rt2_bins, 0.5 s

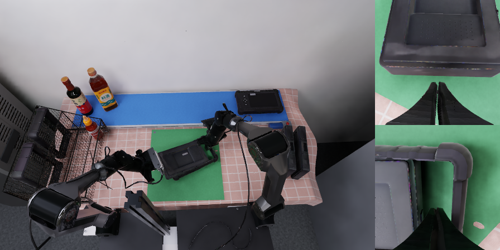R 290 -113 41, -11 25 -96, 38 -88 -27, 0. L 194 119 77, 20 -45 -87, -92 -39 -1, 0. Camera -140 -20 965, 51 -1 -86, -5 -100 -2

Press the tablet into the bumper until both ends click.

0 123 141 128 131 129 128 255 132 118 131 124 128 128 255
